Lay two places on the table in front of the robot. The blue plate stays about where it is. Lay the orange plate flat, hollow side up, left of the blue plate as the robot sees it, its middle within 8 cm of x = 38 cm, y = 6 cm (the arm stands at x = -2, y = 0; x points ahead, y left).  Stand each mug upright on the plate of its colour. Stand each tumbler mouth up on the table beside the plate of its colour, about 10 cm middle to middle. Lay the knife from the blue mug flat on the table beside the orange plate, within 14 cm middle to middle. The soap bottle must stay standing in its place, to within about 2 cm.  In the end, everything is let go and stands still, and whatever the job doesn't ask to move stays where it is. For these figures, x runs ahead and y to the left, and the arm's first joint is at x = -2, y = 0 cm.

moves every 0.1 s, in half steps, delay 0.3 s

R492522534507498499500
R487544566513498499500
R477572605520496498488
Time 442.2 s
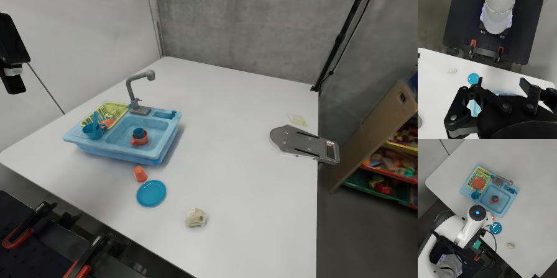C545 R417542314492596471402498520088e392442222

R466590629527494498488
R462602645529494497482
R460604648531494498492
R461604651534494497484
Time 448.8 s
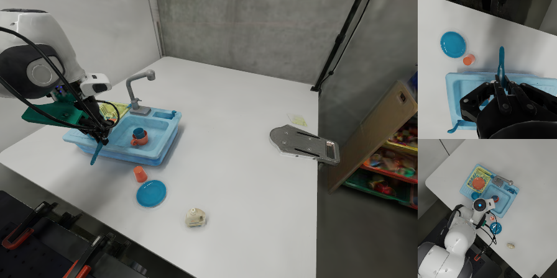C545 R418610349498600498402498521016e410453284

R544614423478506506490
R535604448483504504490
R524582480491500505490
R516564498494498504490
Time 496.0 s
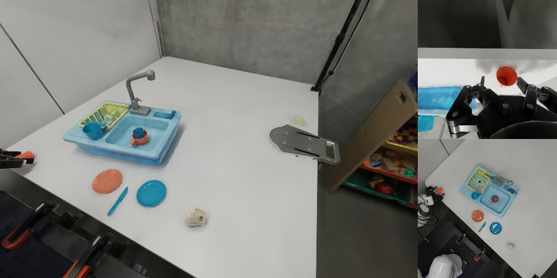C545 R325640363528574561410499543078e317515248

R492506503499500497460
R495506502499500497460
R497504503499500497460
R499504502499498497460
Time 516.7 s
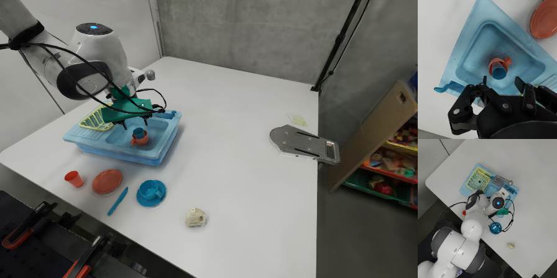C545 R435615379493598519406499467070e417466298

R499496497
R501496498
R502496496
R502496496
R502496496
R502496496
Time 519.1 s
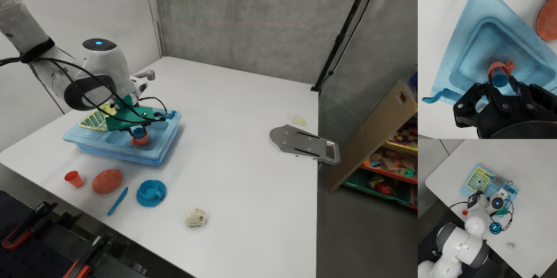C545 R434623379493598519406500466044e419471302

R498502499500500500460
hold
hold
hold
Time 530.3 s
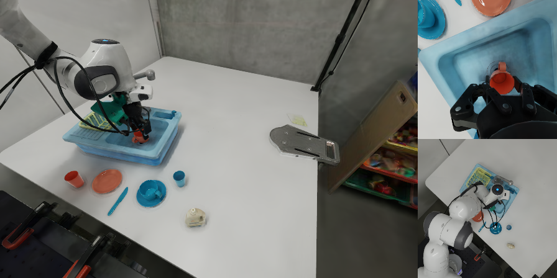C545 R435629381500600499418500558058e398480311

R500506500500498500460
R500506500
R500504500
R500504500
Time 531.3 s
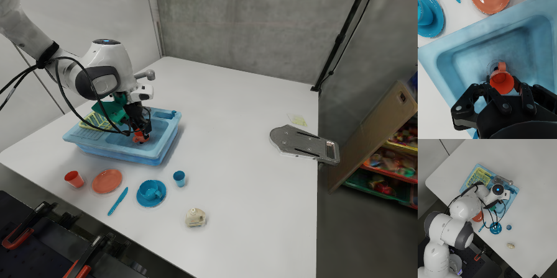C545 R436629382500600500418500557057e399479311

R444342387495494502490
R422402336494494504490
R408452308492494503490
R406490299495494502490
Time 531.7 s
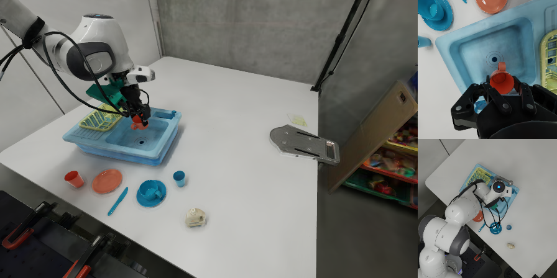C545 R436613385501600503416499554057e397470305

R410508298496492500490
R414534315498490499490
R420554331499490502490
R438582371501490503490
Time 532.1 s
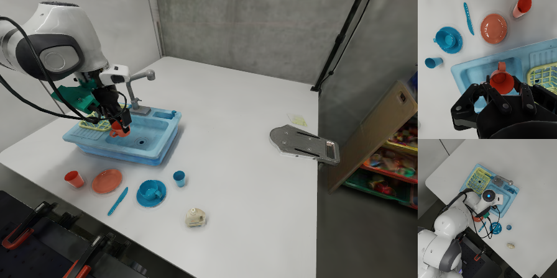C545 R425608364500600500413500550057e395458293

R460606405499492502490
R488604442500494500490
R503600468
R506576485
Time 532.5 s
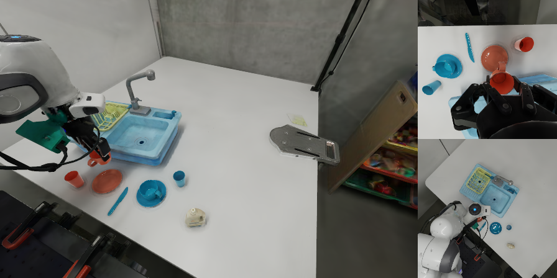C545 R413619343500600500411500545057e394457292

R505556498
R503532503
R500516504
hold
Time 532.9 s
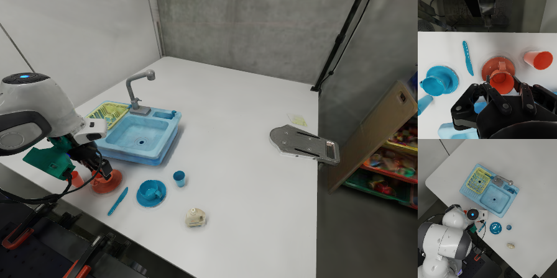C545 R412634337500600500410500543057e401467302

R502496501
R503496499
R503496499
R502496496
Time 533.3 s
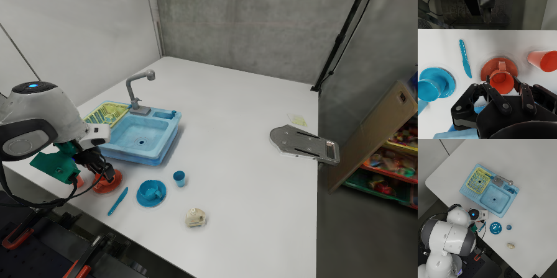C545 R412638337500600500410500544057e403471306

R502496496
R502496496
R502496496
R502496496
R502496496
R502496496
R502496496
R502496496
R502496496498498499526
R500496496498498499526
R500496496498498499526
R500496496500498500518
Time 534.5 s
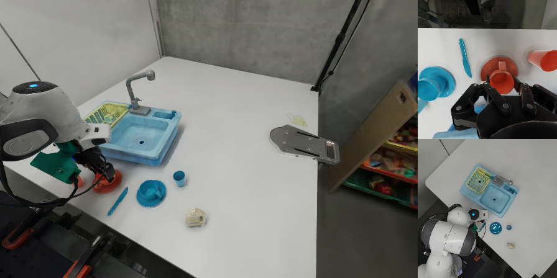C545 R413638338500600500410500543057e403471306

R501496498500500500508
R500496500
R500494500
R500494500
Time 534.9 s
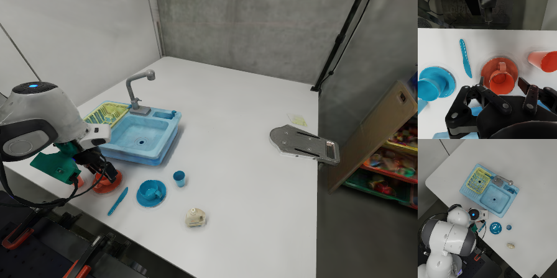C545 R412638337500600500410500543082e403471306

R500494500
R500496500
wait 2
R500484500
R500468500
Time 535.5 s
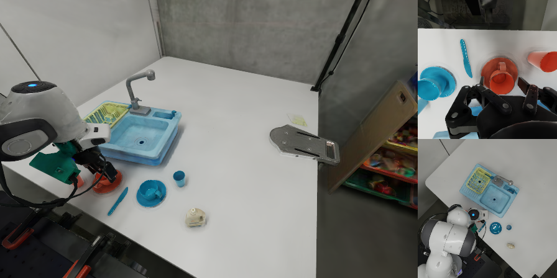C545 R413637337500600500410500543082e403471305

R497436501
R494410499
R490384498
R486370496
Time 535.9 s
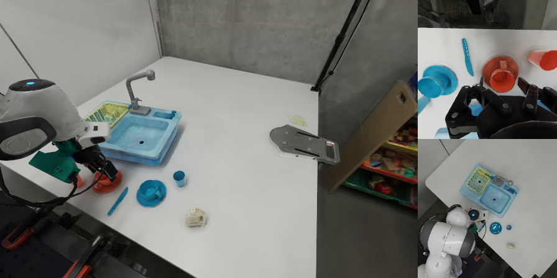C545 R414635337501600501409500542082e402468303

R484380491
R483398488
R485436485
R491466485
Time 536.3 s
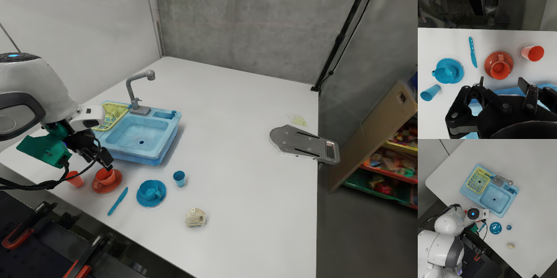C545 R414621339502600501409501542082e396458293

R495488487
R499500493
R499504497
hold
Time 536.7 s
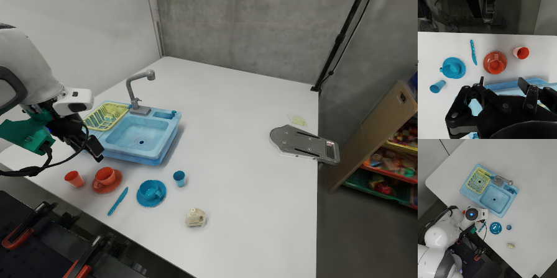C545 R413610338500600502409499542082e394450281

hold
hold
R500502504
R500502504
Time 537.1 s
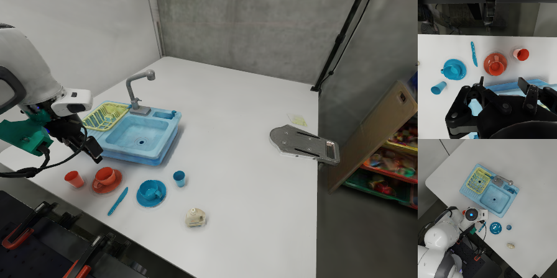C545 R413610337500600501410500543082e394449280

R500500504
R500500504
R500502504
hold
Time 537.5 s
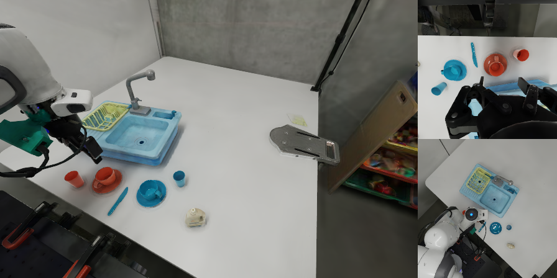C545 R412610337500600500410500543082e394449280

hold
hold
hold
hold
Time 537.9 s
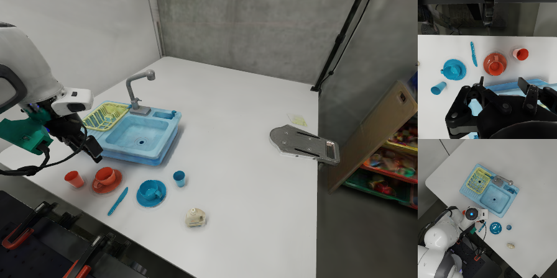C545 R412610337500600500410500543082e394450280

hold
hold
hold
hold
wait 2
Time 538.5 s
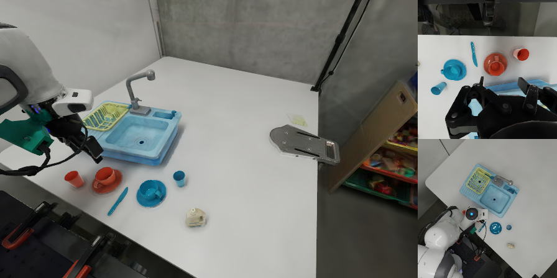C545 R413610337500600500410500543082e393450281

hold
hold
hold
hold
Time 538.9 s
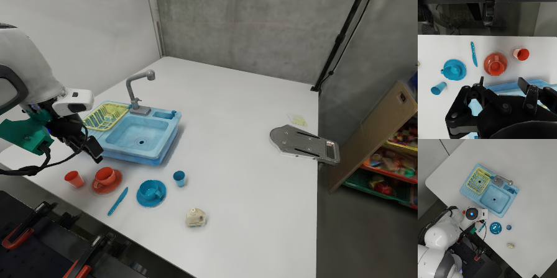C545 R413610337500600500410500543082e393450281

done
